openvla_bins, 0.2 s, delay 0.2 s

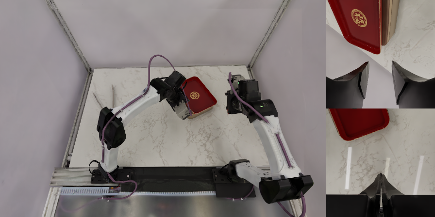R 303 -8 833, -7 -18 98, 99 -14 5, 0. L 76 -63 936, 43 20 88, -76 60 23, 38. Camera 974, -3 -51 -86

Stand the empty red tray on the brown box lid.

128 128 128 128 128 128 0 127 128 127 129 129 129 116
